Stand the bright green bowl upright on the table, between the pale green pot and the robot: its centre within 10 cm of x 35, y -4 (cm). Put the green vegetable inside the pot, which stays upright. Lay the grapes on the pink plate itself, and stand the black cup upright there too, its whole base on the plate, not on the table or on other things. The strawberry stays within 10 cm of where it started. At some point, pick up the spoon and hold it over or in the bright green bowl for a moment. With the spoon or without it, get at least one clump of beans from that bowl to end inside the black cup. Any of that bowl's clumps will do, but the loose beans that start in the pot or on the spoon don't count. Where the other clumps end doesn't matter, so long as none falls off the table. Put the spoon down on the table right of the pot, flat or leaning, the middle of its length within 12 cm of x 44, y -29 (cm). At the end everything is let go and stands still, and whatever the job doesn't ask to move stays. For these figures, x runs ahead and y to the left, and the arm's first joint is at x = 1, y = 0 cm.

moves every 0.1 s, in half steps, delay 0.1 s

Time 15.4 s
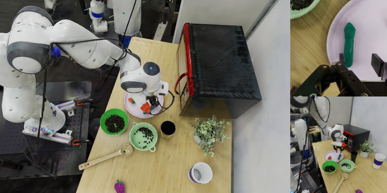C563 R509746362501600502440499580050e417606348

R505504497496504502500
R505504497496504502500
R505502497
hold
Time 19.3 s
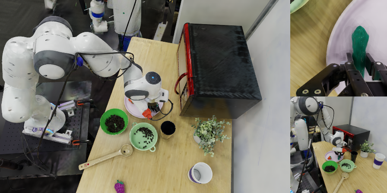C563 R510764361500600500441500581023e429617349

R499498502500500500480
R499498502500500500480
R497500500500500500480
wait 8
R497472497
R498446496
R494422485
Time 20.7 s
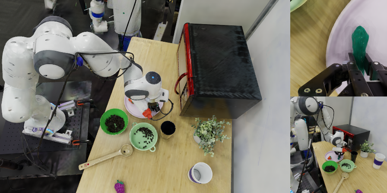C563 R511764361500600500441500581020e428616349

R486406473
R473410451
R463422432
R456442419
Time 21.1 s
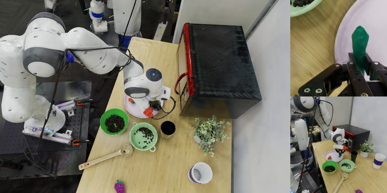C563 R512753357502600500441501581020e423611347

R452460411
R452470408
R453474409
R454476412
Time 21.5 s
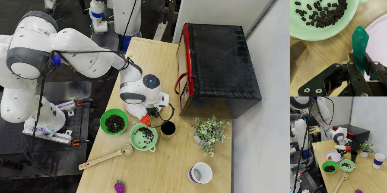C563 R508749344501600500441501581020e419607343

R457474414
R457474414
R458474416
R460484417
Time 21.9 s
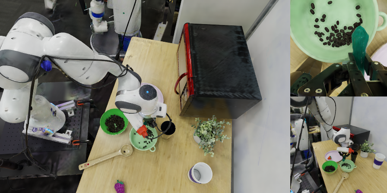C563 R504748330501600500441501581020e416605339

R461492418
R467512433
R472528446
R481542466
